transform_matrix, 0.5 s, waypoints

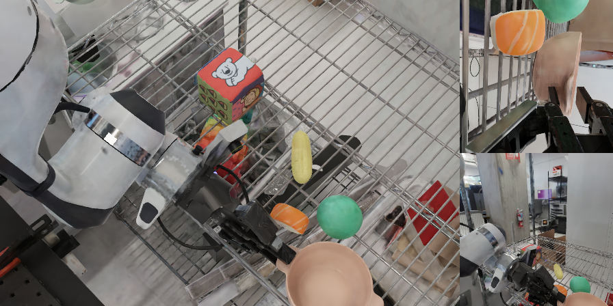R 562 -123 52, 18 -94 -29, 9 -28 96, 26. Camera 338 -246 837, 32 33 -89, 71 -70 0
matrix: 0.979 0.087 0.183 0.562 0.200 -0.279 -0.939 -0.123 -0.030 0.956 -0.291 0.052; gripper: 0.026

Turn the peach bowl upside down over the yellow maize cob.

matrix: 0.971 0.067 0.228 0.565 0.238 -0.282 -0.929 -0.122 0.002 0.957 -0.290 0.053; gripper: 0.000
